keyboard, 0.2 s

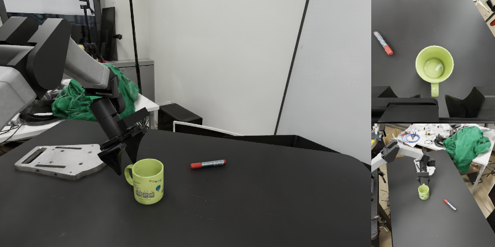R -163 394 529, 51 82 -25, -44 0 -90, 62. Camera 464, 2 43 90, 100 -4 0

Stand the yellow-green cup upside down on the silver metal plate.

> d1 f2 s1 x1
